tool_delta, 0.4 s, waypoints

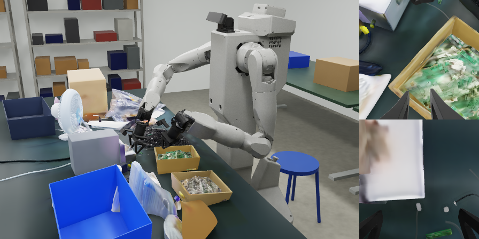R -253 846 1834, -30 95 -13, -40 0 92, 87. L -73 752 1669, -42 82 37, 65 -1 76, 24. Camera 892, 0 34 94, 100 0 0

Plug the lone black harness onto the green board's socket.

R495500509500501500483 L500500500500500500501
